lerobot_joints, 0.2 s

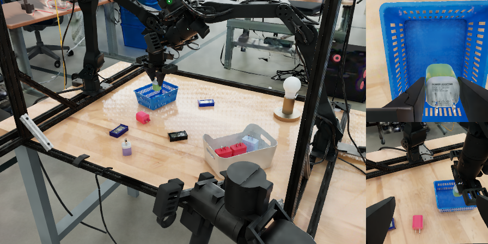R joints 17 112 108 -34 29 22, -64 79 291, 29 78 -55, 94 -33 1, 79. L joints 19 94 62 -58 -1 -57, 81 193 88, 1 0 -100, -26 -97 0, 29. Camera -984 -504 647, 76 41 -50, 48 -88 0
{"right_j1.pos": 17.3, "right_j2.pos": 112.1, "right_j3.pos": 107.8, "right_j4.pos": -34.5, "right_j5.pos": 28.8, "right_j6.pos": 21.6, "right_grip.pos": 100, "left_j1.pos": 18.9, "left_j2.pos": 94.0, "left_j3.pos": 62.2, "left_j4.pos": -57.8, "left_j5.pos": -1.0, "left_j6.pos": -56.9, "left_grip.pos": 37}

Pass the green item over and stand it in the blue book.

{"right_j1.pos": 17.3, "right_j2.pos": 112.1, "right_j3.pos": 107.8, "right_j4.pos": -34.5, "right_j5.pos": 28.8, "right_j6.pos": 21.6, "right_grip.pos": 100, "left_j1.pos": 18.3, "left_j2.pos": 95.2, "left_j3.pos": 60.4, "left_j4.pos": -54.7, "left_j5.pos": -1.4, "left_j6.pos": -57.1, "left_grip.pos": 19}
